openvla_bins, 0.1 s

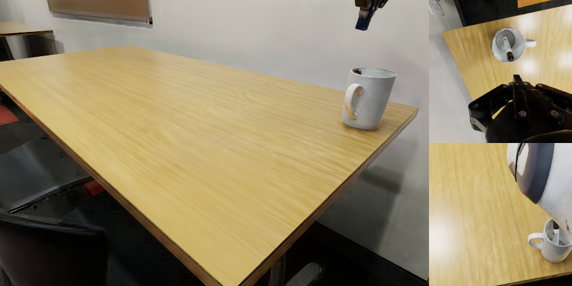R 313 -251 590, -9 83 55, -82 26 -51, 0. Camera 276, -1 -88 -47

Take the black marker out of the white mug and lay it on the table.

130 133 128 130 123 127 87
